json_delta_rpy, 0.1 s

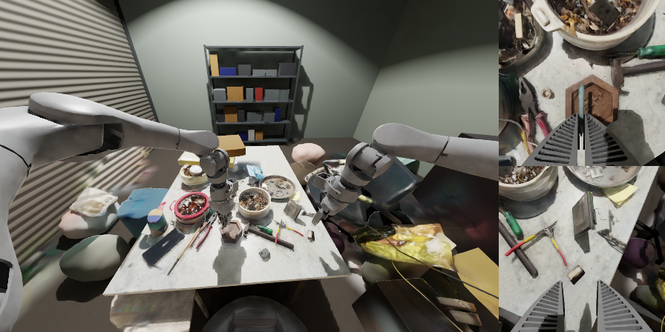R 441 -272 140, 17 6 -98, 50 -87 3, 52. L 462 141 83, 0 0 -100, -54 -84 0, 7. Base. Camera 46 26 665, 84 0 -54, 0 -100 0

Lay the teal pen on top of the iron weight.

{"left": {"position": {"x": -0.3, "y": 0.1, "z": -5.5}, "grip": 0.01}}
